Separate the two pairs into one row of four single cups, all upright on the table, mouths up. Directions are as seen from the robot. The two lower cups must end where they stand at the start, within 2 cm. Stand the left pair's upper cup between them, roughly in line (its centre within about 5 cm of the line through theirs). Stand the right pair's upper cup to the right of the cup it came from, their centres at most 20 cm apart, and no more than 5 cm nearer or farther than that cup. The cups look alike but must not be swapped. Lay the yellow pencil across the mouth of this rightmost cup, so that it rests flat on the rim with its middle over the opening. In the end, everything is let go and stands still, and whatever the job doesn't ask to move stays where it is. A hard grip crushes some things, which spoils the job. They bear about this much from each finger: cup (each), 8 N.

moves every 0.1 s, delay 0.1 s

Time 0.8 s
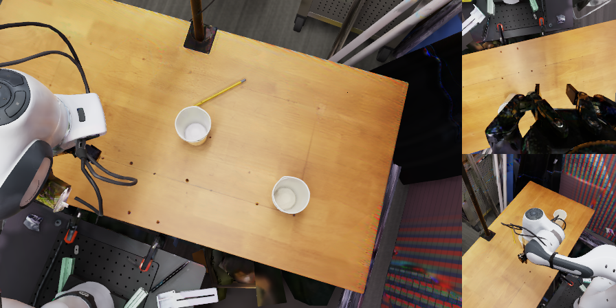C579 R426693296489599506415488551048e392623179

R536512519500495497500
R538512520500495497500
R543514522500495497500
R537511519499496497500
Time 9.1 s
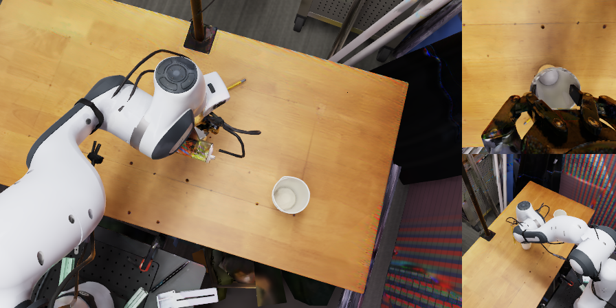C579 R479741317501600502406500534058e419622228

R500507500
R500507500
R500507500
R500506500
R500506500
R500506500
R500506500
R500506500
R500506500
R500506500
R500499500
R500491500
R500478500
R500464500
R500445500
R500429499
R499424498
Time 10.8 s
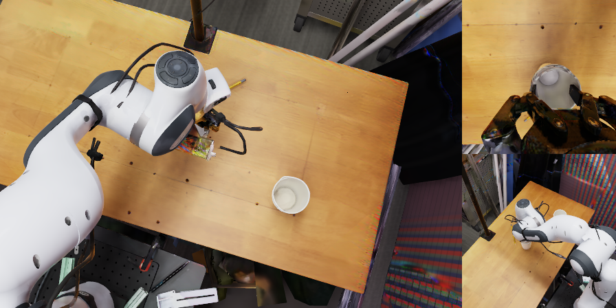C579 R479735318500600501406500534058e419622226

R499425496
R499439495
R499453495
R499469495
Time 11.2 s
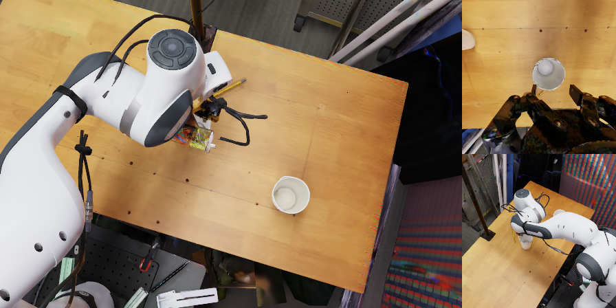C579 R479718319500600502406499533058e416620221

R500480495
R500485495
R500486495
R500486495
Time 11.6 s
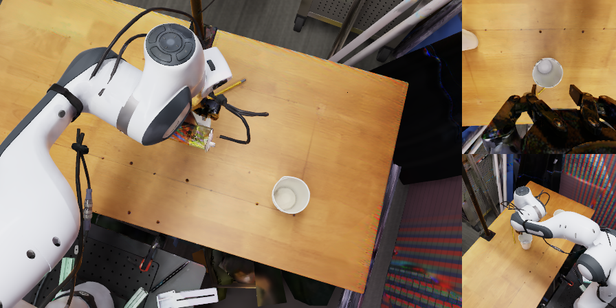C579 R479715319499600502406499533058e415620220

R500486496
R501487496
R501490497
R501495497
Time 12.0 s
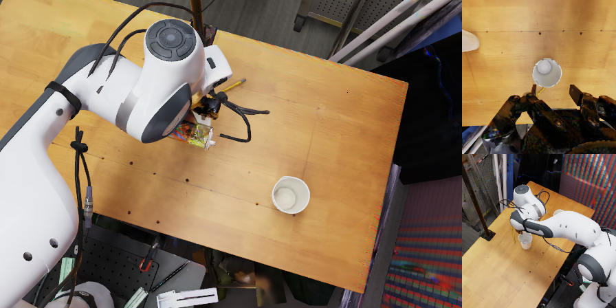C579 R479712318499600501406498533058e415620220

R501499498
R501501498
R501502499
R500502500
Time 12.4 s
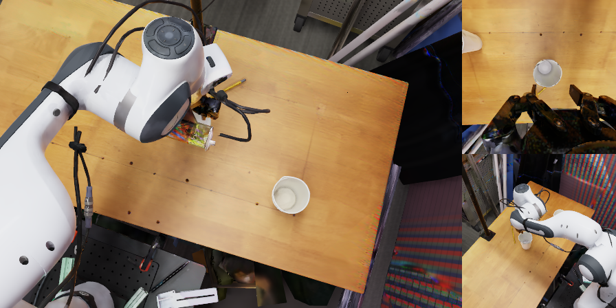C579 R479711318500600501406499533058e415620219

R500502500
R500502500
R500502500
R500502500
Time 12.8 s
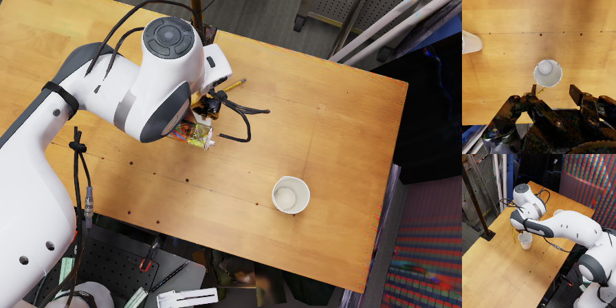C579 R479711317500600500406500534058e415620219

R500502500
R500502500
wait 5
R500512501500500500489
R500524501500500500489
R501537502500500500492
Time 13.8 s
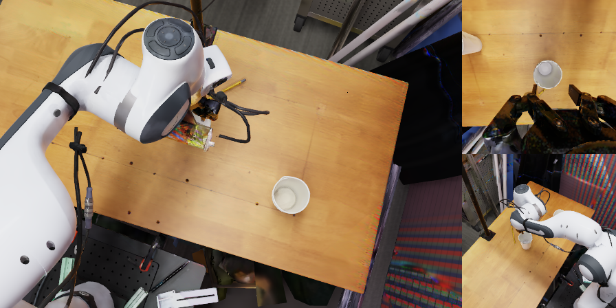C579 R479712317499600500406499534052e415620220

R501545504
R502541504
R502537504
R502530504
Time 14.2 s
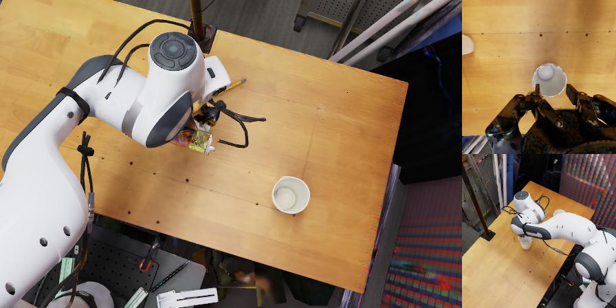C579 R479724317499600498406499534047e417621223

R501525504
R501518504
R501515504
R501512504
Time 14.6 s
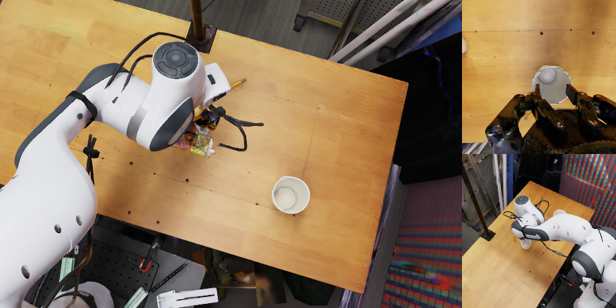C579 R479732317499600498406500534047e418621225

R501512504
R501511504
R502510504
R502510504
